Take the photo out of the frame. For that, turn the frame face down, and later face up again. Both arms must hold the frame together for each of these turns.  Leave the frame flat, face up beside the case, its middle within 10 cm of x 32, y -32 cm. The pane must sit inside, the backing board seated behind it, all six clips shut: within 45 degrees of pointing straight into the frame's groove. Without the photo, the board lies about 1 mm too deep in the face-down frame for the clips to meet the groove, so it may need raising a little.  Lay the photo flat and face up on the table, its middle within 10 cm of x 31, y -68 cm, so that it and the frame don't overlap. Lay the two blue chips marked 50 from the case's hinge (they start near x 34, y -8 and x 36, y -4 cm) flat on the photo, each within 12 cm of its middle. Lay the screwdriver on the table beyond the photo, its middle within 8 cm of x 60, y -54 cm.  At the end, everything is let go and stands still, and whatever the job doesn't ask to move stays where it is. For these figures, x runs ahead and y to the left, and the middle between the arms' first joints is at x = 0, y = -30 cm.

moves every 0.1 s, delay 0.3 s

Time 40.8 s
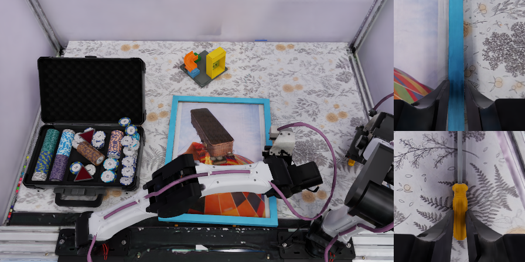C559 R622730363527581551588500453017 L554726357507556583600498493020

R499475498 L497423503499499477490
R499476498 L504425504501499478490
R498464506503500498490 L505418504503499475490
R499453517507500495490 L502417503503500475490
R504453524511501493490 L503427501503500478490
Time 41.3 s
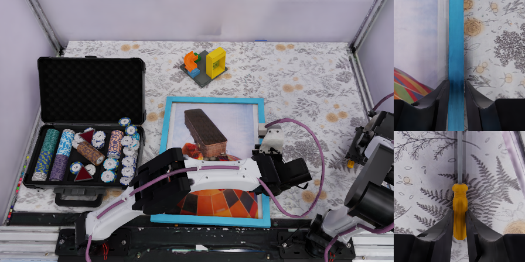C559 R620730359522587544588501453017 L548721357511560580599490494020

R497454533514495492490 L501421504503500476490
R490458538517490491490 L499419505504499474490
R494460540518491490490 L500428503504500478490
R490462543520486491490 L497423504504500476490
R486465543521482492490 L495420504504500474490
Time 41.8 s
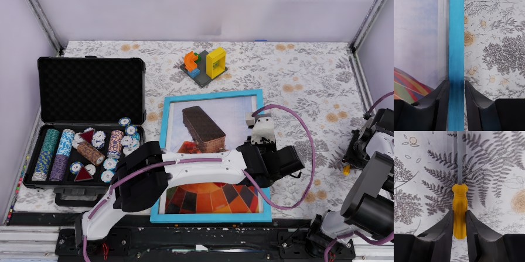C559 R612727354515592536590502457017 L545710357518559579597477495020

R490467543520484492490 L497428502504500477490
R483469542520481493490 L494423503504500475490
R478472540520479494490 L491422504504500474490
R469474540520474495490 L485421503504500472490
R478474539521480496490 L490427503504500475490
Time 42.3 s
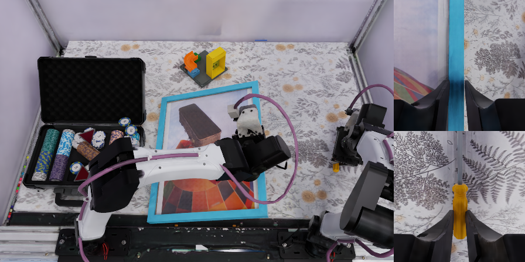C559 R603724356509592539596501473017 L540700358525556579593463496020

R477475539521480497490 L489427504504499475490
R474476539521478497490 L487429503504500474490
R464477540521473498490 L481427501504501472490
R459477540521471499490 L475423502504500470490
R458477540521471500490 L473423503504500470490
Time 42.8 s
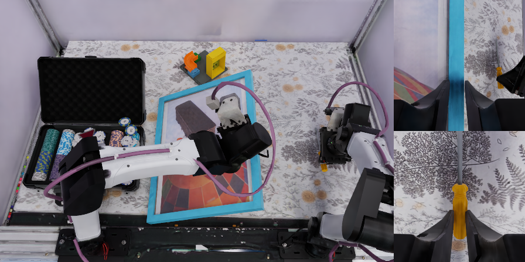C559 R592725357498592540600503498017 L534689359533553578586449498020

R457478539521472501490 L473427503504500470490
R455479539521472502490 L472430501504501470490
R453481538520471503490 L471434501503501470490
R452483538520471503490 L469437500503501471490
R450483540520471504490 L481447500503501476490
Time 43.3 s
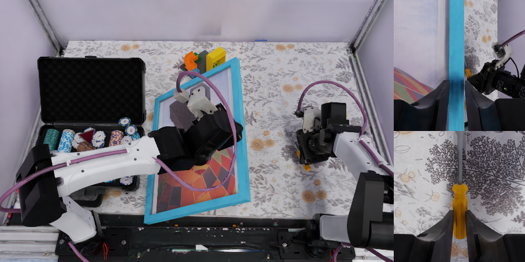C559 R577725358482591538595505532017 L521676360543545579573432499020

R448480542521471505490 L492456498503501481490
R446478546522471507490 L502463497504502486490
R444476549522471508490 L505465496504502487490
R442475549522471509490 L505465496504502487490
R453474548522479509490 L505465496504502487490
